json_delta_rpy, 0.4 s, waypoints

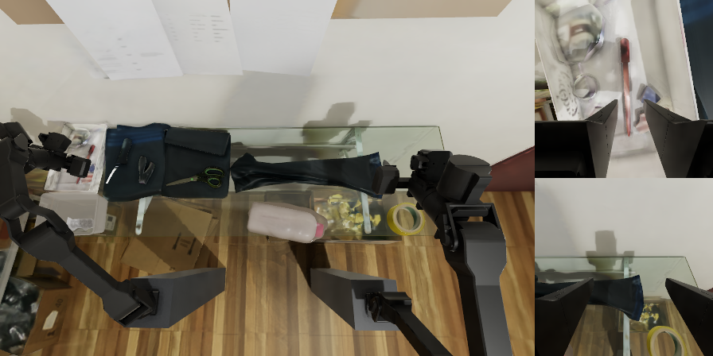R 350 -349 285, 77 1 -64, 0 -100 -1, 85. L 442 643 56, 27 2 -96, -25 -96 -9, 29. Camera 135 -37 861, 30 2 -95, 0 -100 -2

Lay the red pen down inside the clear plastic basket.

{"left": {"position": {"x": 3.9, "y": 0.8, "z": 0.3}, "rotation": {"roll": -2.1, "pitch": -1.1, "yaw": 3.9}, "grip": 0.35}}
